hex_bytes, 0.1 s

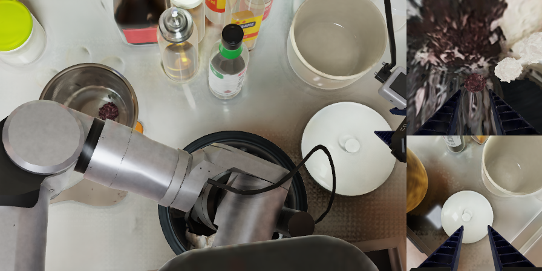R 290 802 173, -34 91 26, 61 0 80, 43. L -14 905 68, -23 97 12, -31 5 -95, 47. Camera 956, 0 98 19, 100 0 0

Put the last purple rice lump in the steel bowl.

80080080080080080092D81C7FE8588068047FF8E5
